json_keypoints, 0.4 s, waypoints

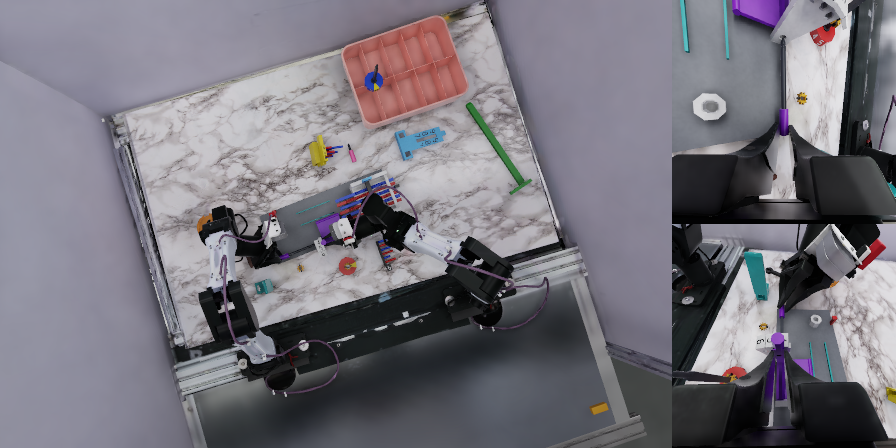R 260 65 97, -9 97 -24, 99 10 4, 14. L 260 210 34, -29 -74 -60, -86 -7 50, 12. Camera 228 49 1462, 5 -1 -100, -29 -96 0
{"right": {"points": [270.6, -50.8, 126.0, 243.5, 63.5, 96.0, 277.2, 66.8, 97.3]}, "left": {"points": [294.7, 298.8, 106.6, 246.4, 208.4, 42.0, 274.2, 210.7, 26.1]}}

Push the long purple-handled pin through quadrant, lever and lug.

{"right": {"points": [270.5, -50.9, 125.8, 250.3, 64.1, 96.1, 270.2, 66.0, 96.9]}, "left": {"points": [296.0, 289.7, 106.4, 253.0, 199.9, 38.8, 270.3, 201.3, 28.9]}}
